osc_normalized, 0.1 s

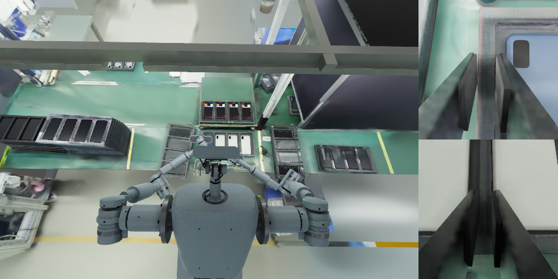R 491 -124 34, 57 -1 -82, -1 -100 1, 11. L 598 77 34, 47 0 -88, -1 -100 -1, 16. Camera -21 24 1359, 42 0 -91, 1 -100 1

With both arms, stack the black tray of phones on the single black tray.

[-0.032, 0.002, 0.052, -0.001, 0.005, 0.005, 1.00, -0.027, -0.002, 0.058, -0.002, 0.005, 0.002, 1.00]
